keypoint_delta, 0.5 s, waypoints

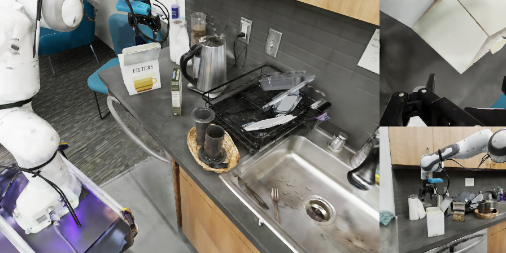R -199 511 1097, 0 100 2, -92 -1 38, 88. Camera 851, 0 70 71, 100 0 0

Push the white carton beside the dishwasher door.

R496496498504500494495501498
